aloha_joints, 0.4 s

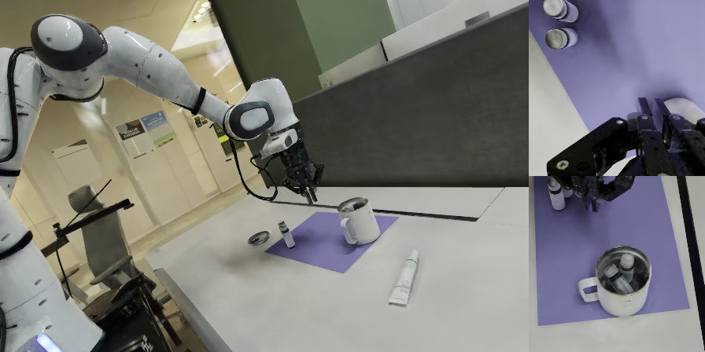R joints 11 40 -17 -104 21 141 92, 646 -55 139, 1 2 -100, 93 -37 1, 11. Camera 180 -693 407, 48 86 -19, 77 -51 -39
[0.187, 0.699, -0.288, -1.815, 0.366, 2.470, 1.608, 0.12]

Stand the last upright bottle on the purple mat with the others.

[0.091, 0.807, -0.294, -1.617, 0.337, 2.362, 1.523, 0.13]
